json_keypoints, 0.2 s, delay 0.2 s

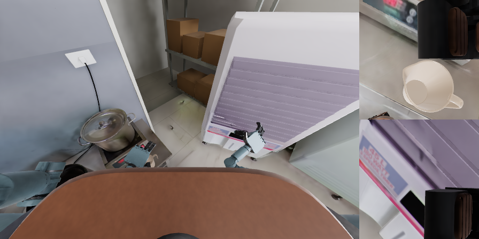R 461 -458 310, 68 20 -71, -22 97 7, 145, tips -79 -43 124, -125 -204 92, -101 -217 86, -14 -81 62, 5 -92 53. L 285 230 254, -10 26 -96, 99 10 -7, 146, tips -81 47 121, -118 210 87, -92 223 82, -12 82 61, 8 92 53. Base. Camera 63 -2 930, 64 1 -77, 0 -100 -1
{"right": {"points": [379.9, -482.7, 394.3, 479.4, -538.5, 304.0, 443.2, -378.4, 315.1], "thumb": [-78.7, -42.6, 123.7], "index": [-125.3, -203.5, 91.8], "middle": [-100.5, -217.1, 86.1], "ring": [-14.1, -81.5, 61.7], "little": [5.3, -91.9, 52.7]}, "left": {"points": [296.8, 198.8, 369.0, 367.8, 238.2, 247.6, 202.6, 221.6, 259.8], "thumb": [-80.5, 47.3, 120.6], "index": [-117.9, 209.9, 87.0], "middle": [-92.5, 222.6, 81.8], "ring": [-12.0, 82.2, 60.7], "little": [8.4, 91.8, 53.0]}, "base": [0.0, 0.0, 0.000]}

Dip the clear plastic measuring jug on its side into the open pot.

{"right": {"points": [379.7, -482.5, 394.4, 479.2, -538.5, 304.1, 443.1, -378.2, 315.1], "index": [-125.5, -203.8, 91.5], "middle": [-100.6, -217.2, 85.9]}, "left": {"points": [300.5, 202.5, 358.6, 370.9, 243.0, 237.2, 205.5, 226.1, 250.1], "thumb": [-80.6, 47.1, 120.7], "index": [-118.0, 210.2, 86.7], "middle": [-92.4, 222.4, 82.0], "ring": [-12.0, 82.3, 61.0], "little": [8.4, 91.8, 52.8]}}
